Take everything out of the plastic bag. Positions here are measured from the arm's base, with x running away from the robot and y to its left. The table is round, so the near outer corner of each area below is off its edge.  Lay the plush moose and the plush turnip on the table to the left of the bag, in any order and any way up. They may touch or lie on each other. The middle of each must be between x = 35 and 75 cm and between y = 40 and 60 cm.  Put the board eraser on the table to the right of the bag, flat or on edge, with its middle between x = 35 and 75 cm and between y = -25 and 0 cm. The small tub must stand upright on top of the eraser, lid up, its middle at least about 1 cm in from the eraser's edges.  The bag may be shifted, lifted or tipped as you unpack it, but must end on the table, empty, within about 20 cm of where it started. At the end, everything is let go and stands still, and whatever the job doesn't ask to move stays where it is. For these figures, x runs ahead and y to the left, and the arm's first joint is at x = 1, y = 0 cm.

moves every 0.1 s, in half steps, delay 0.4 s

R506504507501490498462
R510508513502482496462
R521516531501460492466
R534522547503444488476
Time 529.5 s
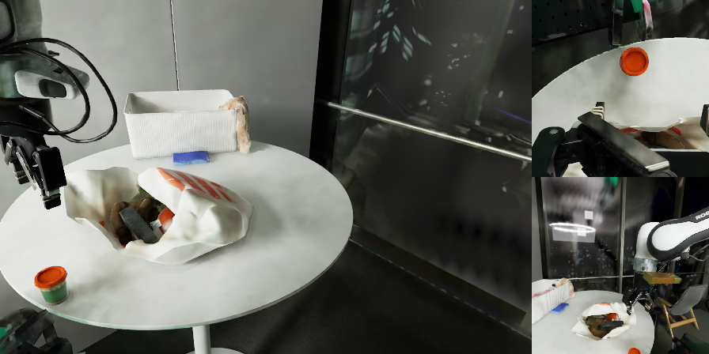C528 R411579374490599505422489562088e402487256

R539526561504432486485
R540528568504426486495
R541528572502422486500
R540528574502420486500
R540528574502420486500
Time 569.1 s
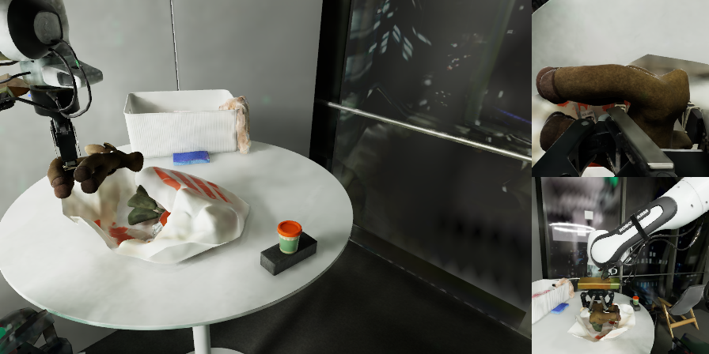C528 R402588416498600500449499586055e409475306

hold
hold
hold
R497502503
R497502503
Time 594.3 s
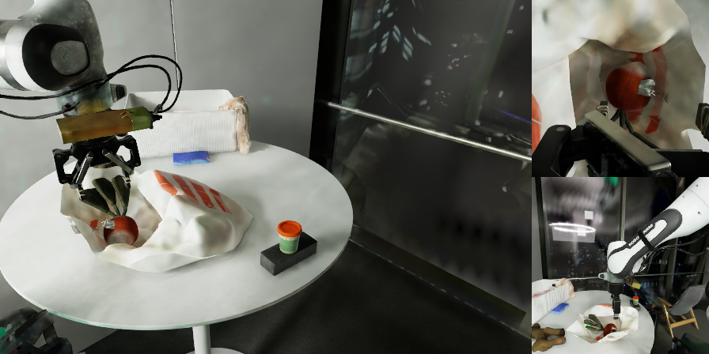C528 R423596405501600500417501444081e403476301

R505534513502514494500
R508576527505532489500
R509614543509546484500
R507630549509546484500
R499632548509540493500
R492608544510526502500
R489588541508516508500
R486564537507508509500
R486546537508504508500
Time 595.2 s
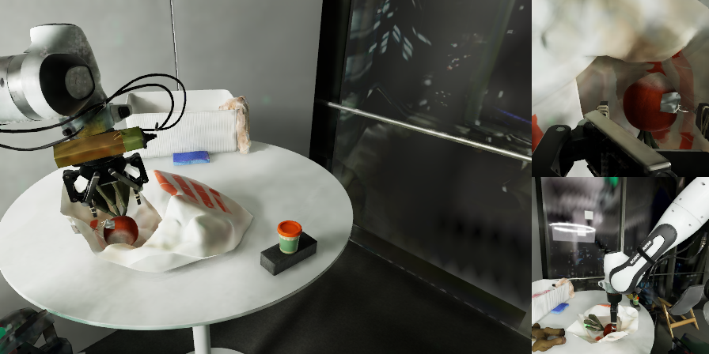C528 R427611408515599500408514463081e410476311

R485532535508502508500
R485524530507502505500
R484516528507502505460
R483512525507502503460
R483510523507502503460
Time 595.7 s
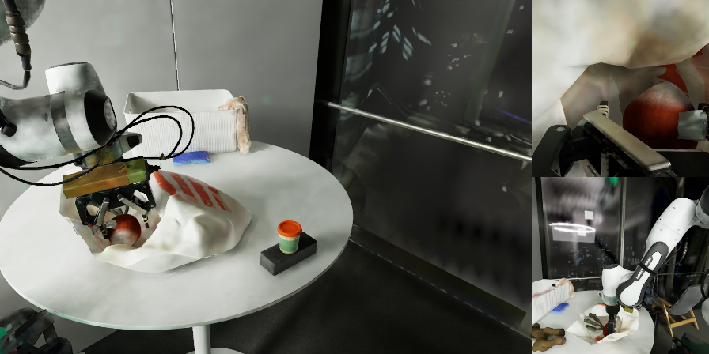C528 R429622409514599500406513468081e425479322

R483508523507502503460
R484508521507502503460
R482508521507502503460
R484508517505500504460
R488506512
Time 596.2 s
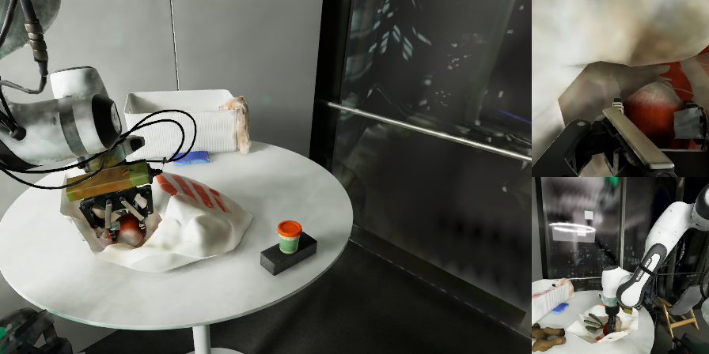C528 R429624410513599500406513469059e427479324

R492504508
R497504503
hold
hold
hold
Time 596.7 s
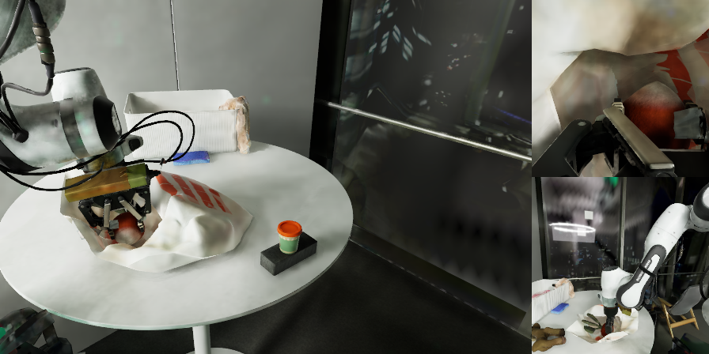C528 R427624413512599503406512469058e428480325

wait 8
R499502497500500500519
R499502497500500500519
R499502497500500500519
R501500498500500500512
R504496500
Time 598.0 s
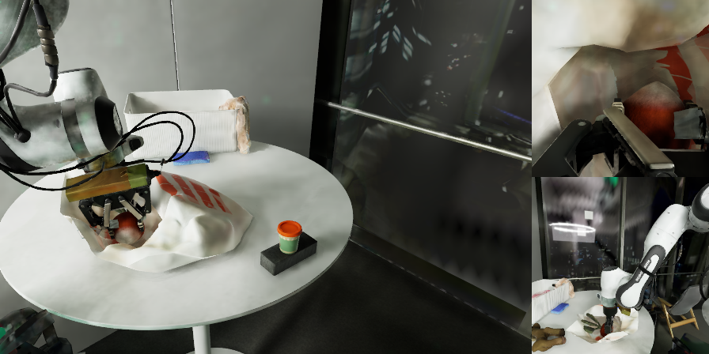C528 R427624413511599503406512470058e429480325

R506492502
R506492502
R506492501
R506492501
R506492501
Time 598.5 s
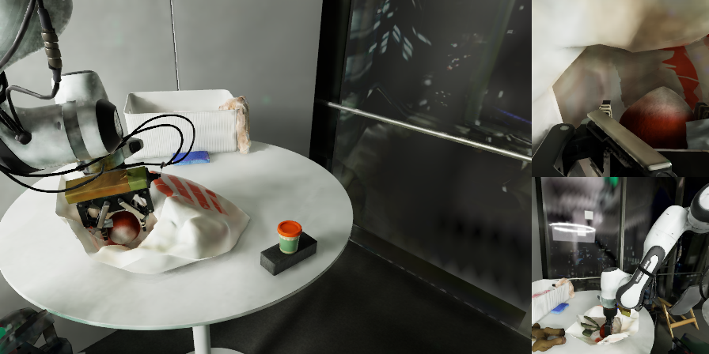C528 R426626413510599503405511469077e430481326

R506494501
R504494500
R502498501
R498500504
R496502509
R494504515
R492504518
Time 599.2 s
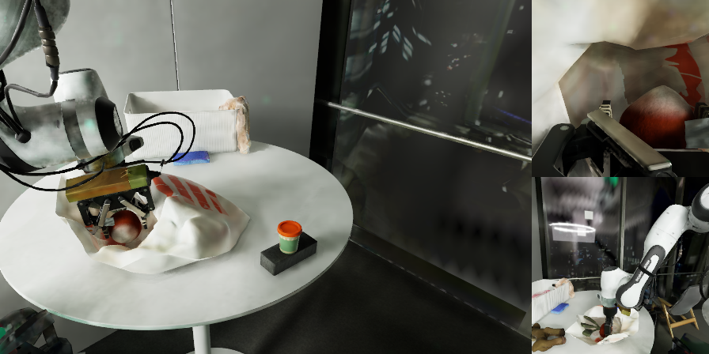C528 R426624413511599504406512469077e429480325

R490504524
R487506525
R489508521
R488512517
R493512512495502502500
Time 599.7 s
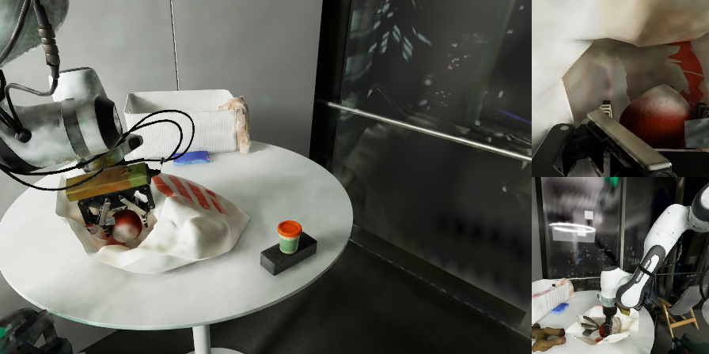C528 R427624414512599505406513469077e429480325

R493512510495502502500
R494512508495502502500
R493510506493502501500
R493510506495502502500
R496508505
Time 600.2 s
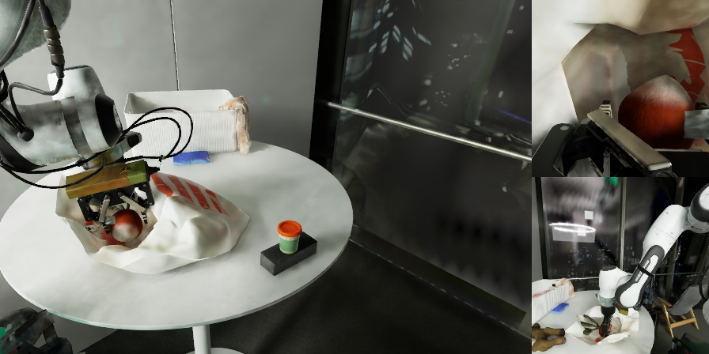C528 R426624416512599506406514469077e430481326

R498504504
hold
hold
hold
hold
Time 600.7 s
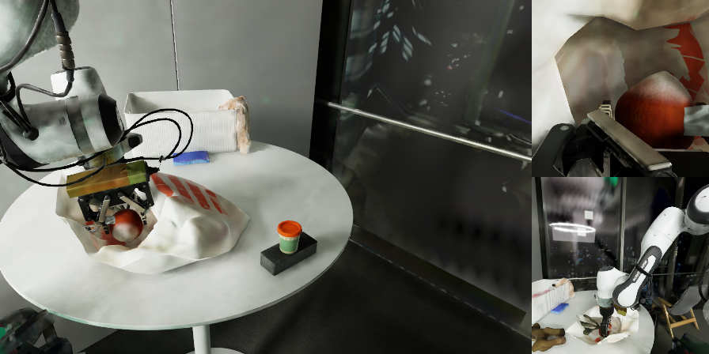C528 R425625417511599503406512469077e432482328

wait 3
R501498498
R501498498
R501498498
R502498496
R502498496
R502498496
R500500496
R500500496
R500502496
R500500496
hold
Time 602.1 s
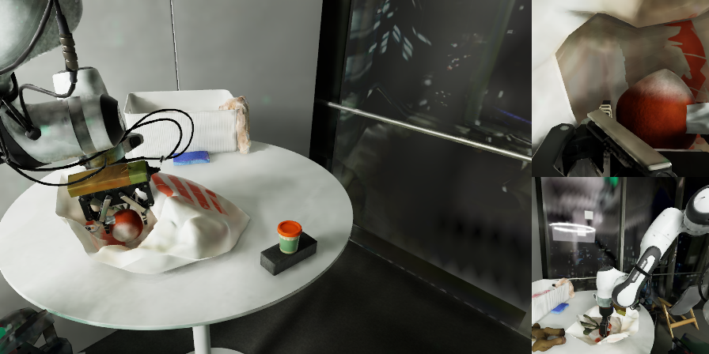C528 R425625418511599503405512470077e432482329

hold
hold
hold
hold
hold
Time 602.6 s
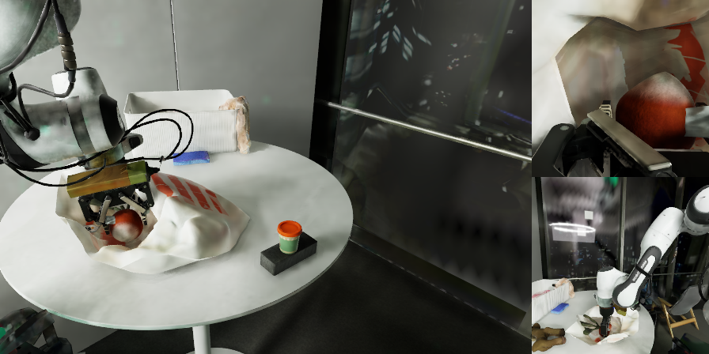C528 R425625417512599503406512469077e432482329

R496500509
R493500517
R493500517
R493502517
R495502515500500500460
R498502514500500500460
R501502513500500500460
R501502513500500500460
R502504512497500501460
R500506509497500501460
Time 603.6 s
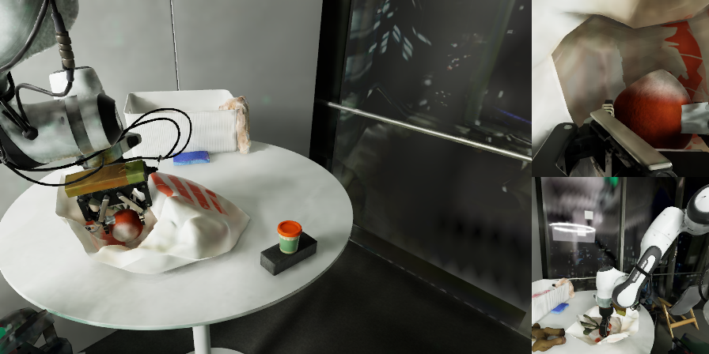C528 R424625418512599503406512470069e431482329

R499506506499500502460
R498506504
R498504499
hold
hold
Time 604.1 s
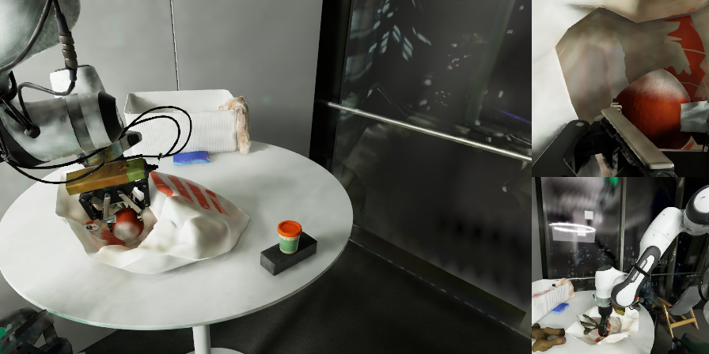C528 R425624419512599503406513470061e432482329

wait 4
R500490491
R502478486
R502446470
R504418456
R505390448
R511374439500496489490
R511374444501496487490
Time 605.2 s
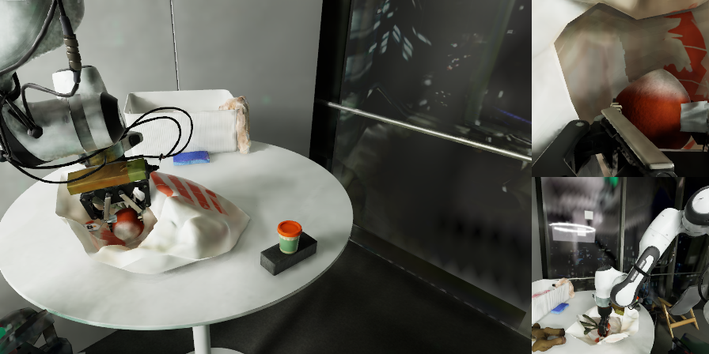C528 R424624419511599503405511470061e431482329

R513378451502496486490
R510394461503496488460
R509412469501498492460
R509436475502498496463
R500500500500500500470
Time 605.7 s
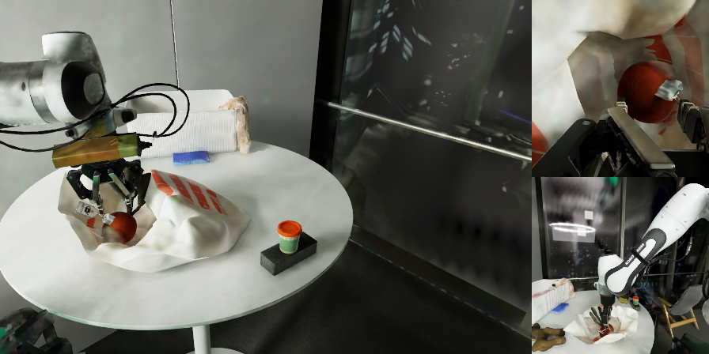C528 R422608414508600502405508471049e415477315

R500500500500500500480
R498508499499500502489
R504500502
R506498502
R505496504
